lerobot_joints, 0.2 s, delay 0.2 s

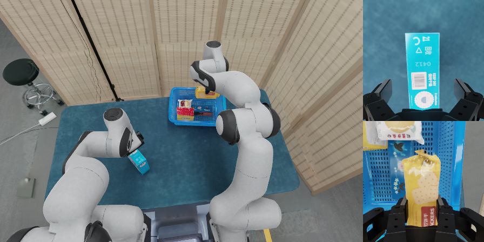R joints -7 36 13 -84 -9 118 -121, 710 -218 181, -1 0 -100, 99 -12 -1, 32. L joints -2 -31 -5 -163 -4 131 93, 334 207 209, 0 0 -100, -61 79 0, 81. Camera -94 -15 1181, 51 -3 -86, -7 -100 0
{"right_j1.pos": -7.5, "right_j2.pos": 36.1, "right_j3.pos": 13.0, "right_j4.pos": -83.8, "right_j5.pos": -8.7, "right_j6.pos": 118.4, "right_j7.pos": -121.1, "right_grip.pos": 38, "left_j1.pos": -2.4, "left_j2.pos": -31.3, "left_j3.pos": -5.0, "left_j4.pos": -162.8, "left_j5.pos": -3.6, "left_j6.pos": 131.5, "left_j7.pos": 92.6, "left_grip.pos": 95}

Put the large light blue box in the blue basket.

{"right_j1.pos": -6.9, "right_j2.pos": 41.9, "right_j3.pos": 12.1, "right_j4.pos": -85.9, "right_j5.pos": -10.0, "right_j6.pos": 126.8, "right_j7.pos": -119.9, "right_grip.pos": 0, "left_j1.pos": -2.4, "left_j2.pos": -22.8, "left_j3.pos": -5.5, "left_j4.pos": -166.3, "left_j5.pos": -3.7, "left_j6.pos": 143.3, "left_j7.pos": 92.0, "left_grip.pos": 95}
